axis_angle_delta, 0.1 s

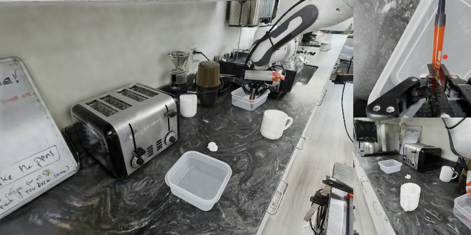R 577 -401 18, 1 -5 -100, 93 36 -1, 13. Camera 321 519 447, 55 -66 -52, -78 -63 -3

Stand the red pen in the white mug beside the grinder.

position: 0.2 1.2 3.0; rotation: 0.18 -0.98 0.03 1.9; gripper: 0.0
